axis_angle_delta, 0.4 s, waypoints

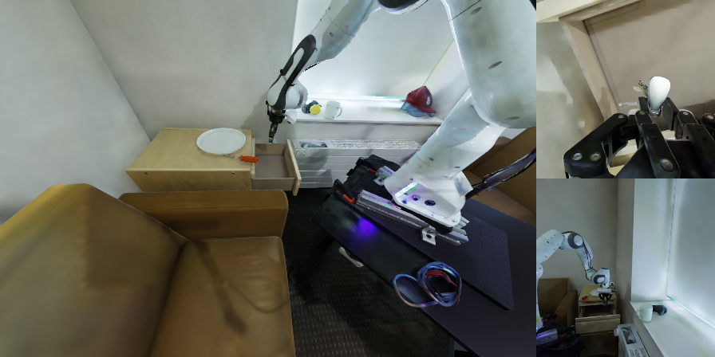R 645 58 203, 9 9 -99, -55 83 2, 21. Camera 105 628 682, 48 -50 -72, -69 -73 5

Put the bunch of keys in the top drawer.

position: -0.4 0.1 -11.8; rotation: -0.34 -0.41 0.85 3.0; gripper: 0.0
